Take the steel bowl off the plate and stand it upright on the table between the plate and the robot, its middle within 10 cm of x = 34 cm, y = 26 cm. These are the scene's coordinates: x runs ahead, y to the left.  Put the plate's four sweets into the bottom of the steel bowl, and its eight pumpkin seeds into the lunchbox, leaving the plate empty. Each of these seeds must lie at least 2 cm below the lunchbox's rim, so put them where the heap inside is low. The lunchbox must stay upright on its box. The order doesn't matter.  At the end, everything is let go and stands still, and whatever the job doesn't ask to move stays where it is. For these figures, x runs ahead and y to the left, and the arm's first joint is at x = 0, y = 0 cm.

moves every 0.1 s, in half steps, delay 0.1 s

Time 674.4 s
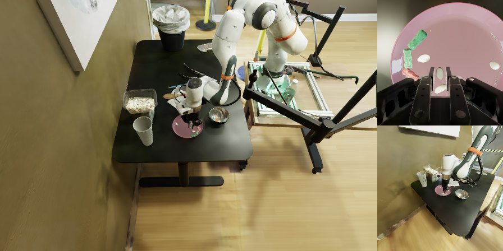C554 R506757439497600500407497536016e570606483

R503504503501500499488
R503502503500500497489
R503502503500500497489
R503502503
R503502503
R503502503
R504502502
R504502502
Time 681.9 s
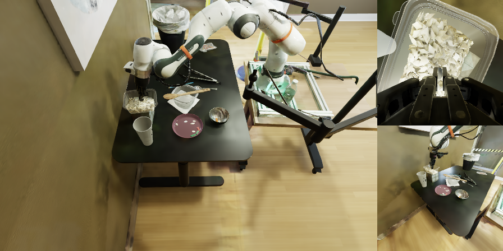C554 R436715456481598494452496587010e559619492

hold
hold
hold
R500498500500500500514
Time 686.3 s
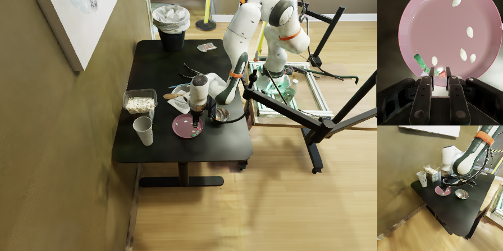C554 R512746433498600502513498599020e582598476

R478532485501508501500
R477532484501508501500
R477532484501508501500
R477534484501506501500
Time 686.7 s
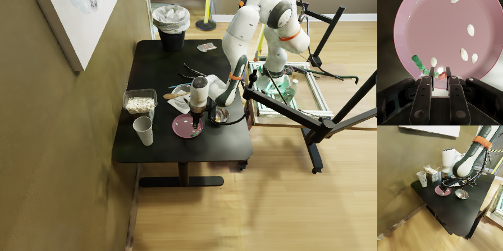C554 R513749434498600503515498599020e581599475

R475530485501506501500
R475524485
R475518485
R477514484
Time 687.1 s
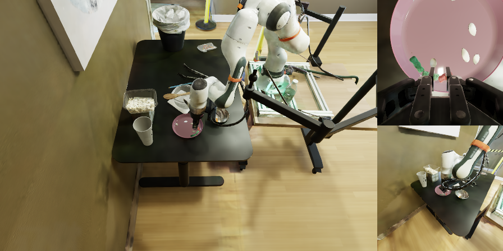C554 R513752434498600503516498599020e580601474

R477512484
R481512485
R486510491
R493506496
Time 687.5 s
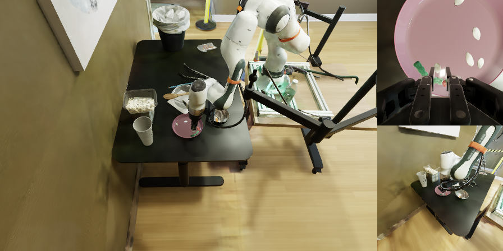C554 R510753432497600503518498598020e579603473

hold
R500496503
R504494504
R504494504
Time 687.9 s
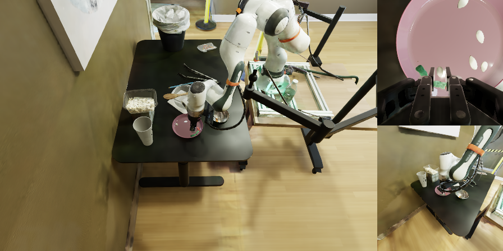C554 R509754431497600503518498598020e579604472

R506496503
R504494502
R504494502
R504494502
R503494500
R503494500
R504496502
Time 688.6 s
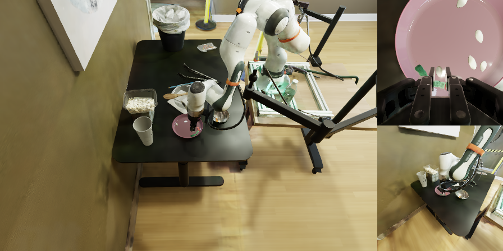C554 R509754431497600503518497598020e579604472

R504498502
R504500502
R503504500
R499508499
R499512499
R499516499
R499520499
R499524499
R499526499
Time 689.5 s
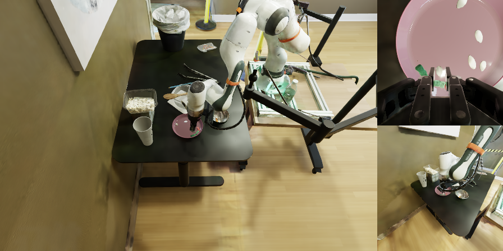C554 R509754431497600503518497598020e579604472

R499528499
R497528497
R496526496
R495522494
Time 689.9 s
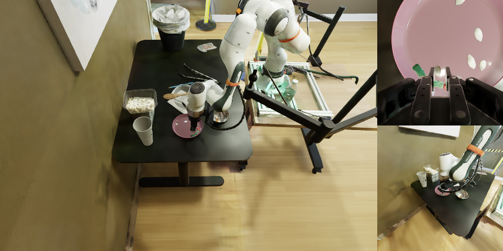C554 R510755432498600504518496598020e578605472

R493520493
R492518491
R492518491
R490516493
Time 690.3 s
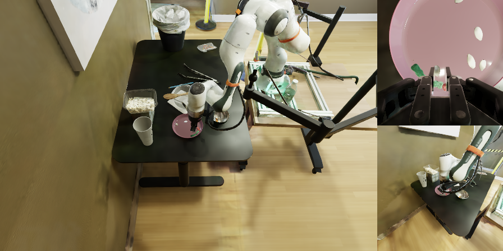C554 R510756432498600504518496598020e578605471

R490512493
R492508494
R493502496
R496502498
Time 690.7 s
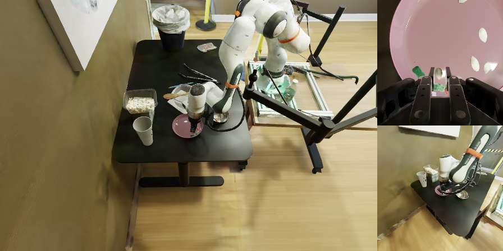C554 R510758431497600503518497598020e577607471

hold
hold
R499502501500500500479
R499502501500500500479
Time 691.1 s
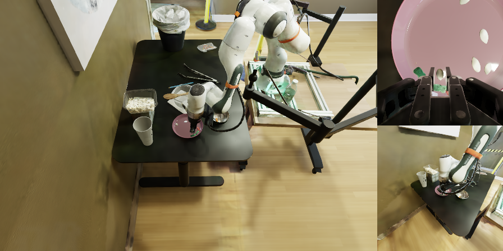C554 R509758431497600503518497598018e577607471

R501502501500500500483
R501502501500500500489
R501502501500500500489
R501502501500500500489
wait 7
R501490501
R501478501
R501446501
R501412501
R490376507500498500490
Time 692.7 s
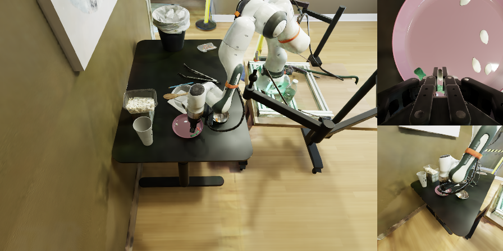C554 R509757431497600503518498598010e578606471

R482348516500494500490
R464338531501490501490
R448338543500486503490
R436348552501484504490
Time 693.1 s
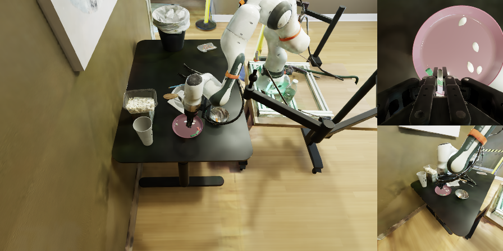C554 R502740430495600501517500599010e581599476

R426356553501484504490
R422362548503482503490
R419364545503482503490
R414370542503482503490
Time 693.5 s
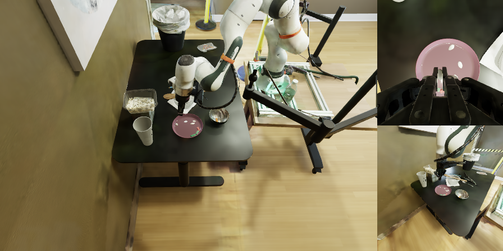C554 R490722437491600498511502599010e584592483

R409374541501482504490
R412396538503484503490
R420418534501486501490
R423434528501486501490
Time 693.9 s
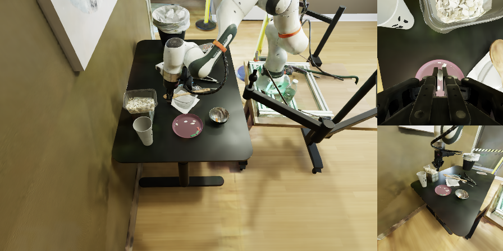C554 R475706444487599498504503600010e583591488

R446458515501490499490
R442474514501490499490
R433482513500488500490
R420484517500488500490
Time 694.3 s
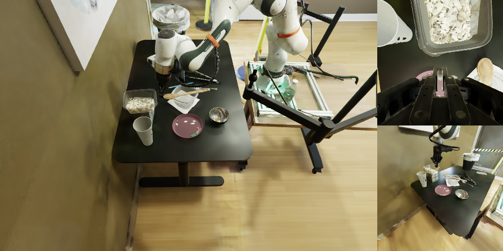C554 R465701448485599497500503600010e579593489

R437484512499490499490
R435498512499490499490
R433512508500488500490
R430520508500488500490
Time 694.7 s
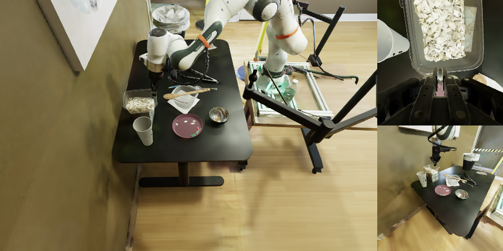C554 R455702452483599496496503600010e573599490

R445516502500490500490
R456520497500490500490
R471518492499490501490
R478516488499490501490
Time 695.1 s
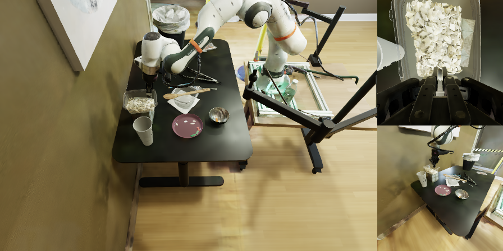C554 R447708455483598496493503600010e568606490

R479512487499492501490
R481506488499492501490
R483496488499494501490
R486492488497494503490
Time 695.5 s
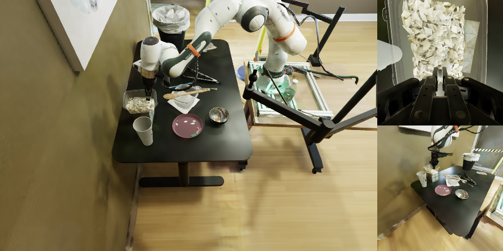C554 R445713454483598496491503600010e565610490

R489492488497494503490
R490494490499494501490
R490496490500494503490
R492496488500494503490
